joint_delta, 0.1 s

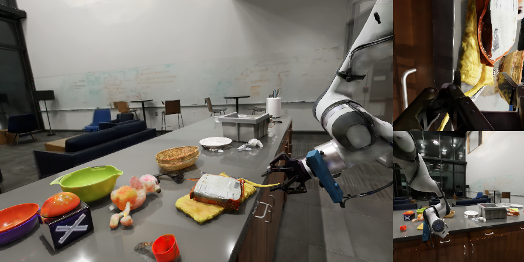R joints -26 0 28 -159 126 134 -68, 453 123 60, 61 61 -50, 39 32 86, 48. Camera -17 562 377, 90 -37 -21, -39 -92 -6

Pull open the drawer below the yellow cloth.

R459576457517422447461495
